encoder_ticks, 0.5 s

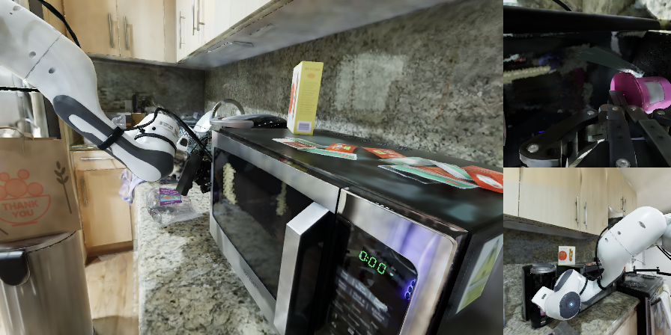R joints 38 46 -34 -89 -101 161 50, 827 111 92, 86 -34 -39, -36 14 -92, 0. Camera 315 -465 366, 70 66 -28, 70 -71 7
2480,2569,1660,1032,898,3878,2614,0

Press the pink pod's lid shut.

2544,2477,1638,926,889,3854,2608,0
